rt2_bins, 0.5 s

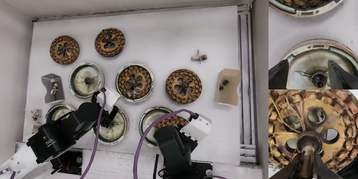R 165 -246 146, 32 -16 -94, -48 -88 -2, 14. L 267 7 146, 44 -33 -84, -62 -79 -1, 46. Camera 292 -197 698, 9 19 -98, 2 -98 -19

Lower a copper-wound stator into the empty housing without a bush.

0 128 162 117 127 129 137 255 128 128 128 128 128 128 125
